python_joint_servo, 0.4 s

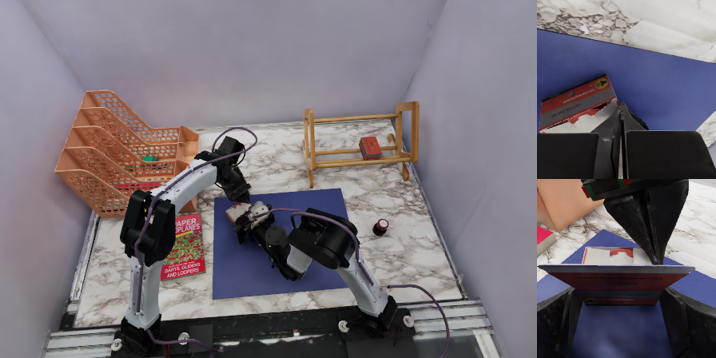R joints 51 128 40 86 17 -2, 342 41 37, 83 56 -4, 56 -83 4, 82. L joints -30 124 101 -46 8 -52, 397 32 61, 23 -28 -93, 33 -88 35, 0. Camera -127 -18 934, 56 -2 -83, -7 -100 -2
right.servo_j([0.888, 2.235, 0.699, 1.498, 0.294, -0.039])
right.gripper.move(0.082)
left.servo_j([-0.515, 2.170, 1.762, -0.805, 0.143, -0.913])
left.gripper.move(0.000)

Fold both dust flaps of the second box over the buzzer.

right.servo_j([0.895, 2.234, 0.692, 1.489, 0.276, -0.056])
right.gripper.move(0.070)
left.servo_j([-0.508, 2.142, 1.759, -0.858, 0.135, -0.911])
